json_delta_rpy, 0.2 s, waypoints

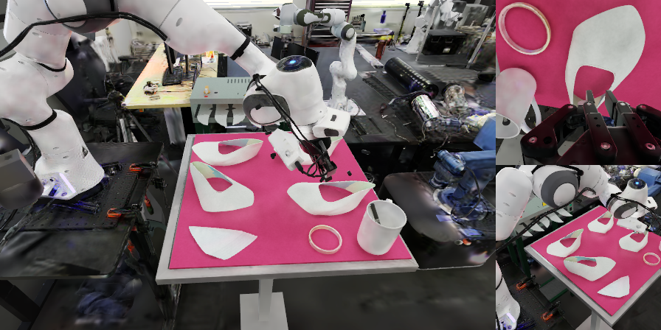R 767 -110 129, 37 5 -93, -24 97 -4, 22. Camera 531 -680 632, 2 78 -63, 100 -4 0

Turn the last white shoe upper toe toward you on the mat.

{"arm": {"position": {"x": -35.3, "y": 16.1, "z": 5.3}, "rotation": {"roll": 3.0, "pitch": 3.3, "yaw": -2.9}}}
